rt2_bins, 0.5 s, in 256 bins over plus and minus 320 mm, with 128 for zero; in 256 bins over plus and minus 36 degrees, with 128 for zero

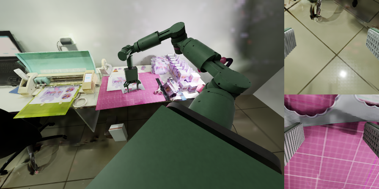R 566 -461 12, -2 1 -100, -48 -88 0, 75. L 605 435 -214, 72 2 -69, 0 -100 -3, 85. Base. Head -49 46. Camera 92 -42 581, 47 -54 -70, -76 -65 -1

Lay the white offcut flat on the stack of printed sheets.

0 129 128 128 128 128 128 25 128 128 128 128 128 128 0 128 128 128 128 128
